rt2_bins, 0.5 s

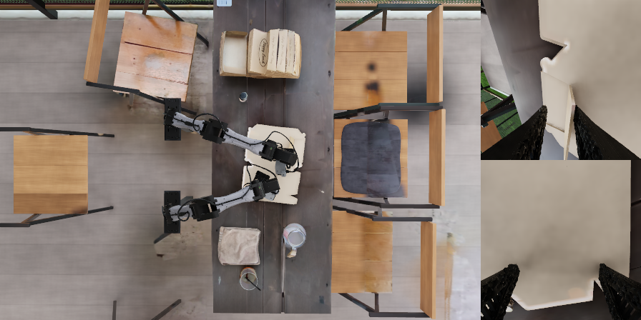R 420 -92 27, 3 5 -100, -42 -90 -6, 94. L 580 51 54, 52 -5 -85, -85 7 -52, 34. Camera 352 33 2029, -1 0 -100, 100 1 -1

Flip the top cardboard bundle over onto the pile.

0 128 128 128 128 128 128 0 152 126 142 118 100 132 161
